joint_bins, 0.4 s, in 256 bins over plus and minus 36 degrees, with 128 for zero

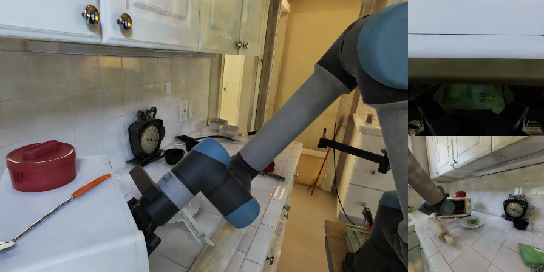R joints -193 -64 119 -189 -58 -29, 670 114 95, 69 38 -62, 48 -88 0, 85. Camera 511 505 469, -3 -95 -31, -100 1 6

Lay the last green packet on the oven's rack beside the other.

119 112 142 134 134 121 254
